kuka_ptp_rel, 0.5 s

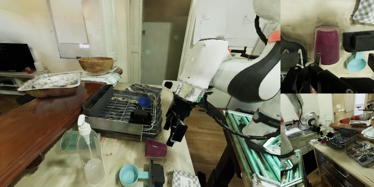R joints 2 5 32 -151 2 171 12, 410 284 129, 19 19 -96, -33 93 12, 80. Camera 385 610 458, 36 -82 -44, -91 -41 3

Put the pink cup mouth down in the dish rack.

PTP_REL {A1 14.80, A2 11.35, A3 -15.30, A4 -2.41, A5 1.96, A6 22.36, A7 -3.11}
GRIP(80.5)
